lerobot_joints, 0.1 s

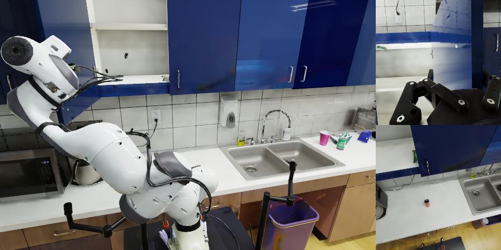R joints -20 -69 46 -101 11 118 35, 221 437 773, 97 0 -26, 1 100 1, 87. Camera -732 202 886, 90 -25 -36, -27 -96 0
{"j1.pos": -20.5, "j2.pos": -68.7, "j3.pos": 46.4, "j4.pos": -100.8, "j5.pos": 11.0, "j6.pos": 117.6, "j7.pos": 35.0, "grip.pos": 100}

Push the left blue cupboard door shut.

{"j1.pos": -11.8, "j2.pos": -72.6, "j3.pos": 39.3, "j4.pos": -112.1, "j5.pos": 9.3, "j6.pos": 120.8, "j7.pos": 29.5, "grip.pos": 100}
